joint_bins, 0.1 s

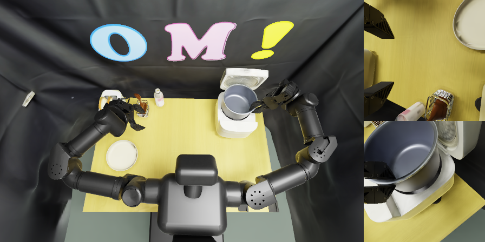R joints -107 -70 106 -71 161 48 -77, 474 -372 250, 5 40 -92, -63 -70 -34, 12. L joints 63 99 81 -128 -140 -53 70, 389 266 255, 4 -45 -89, 100 10 0, 90. Camera -25 44 1283, 38 0 -93, 2 -100 0

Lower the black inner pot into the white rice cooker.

124 129 137 129 130 130 134 0 128 128 128 128 128 128 128 211
